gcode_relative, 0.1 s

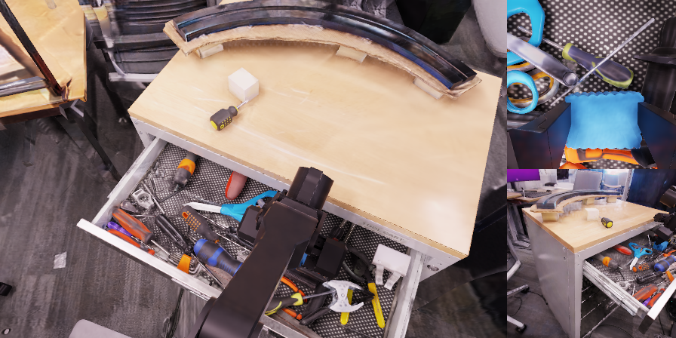R 332 4 -74, 27 0 -96, 3 -100 1, 49. Camera 107 -30 591, 45 23 -87, 46 -89 0

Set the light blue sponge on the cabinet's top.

G91 G1 X1.5 Y0.0 Z24.8 A0.0 B0.2 C0.0 S42.0
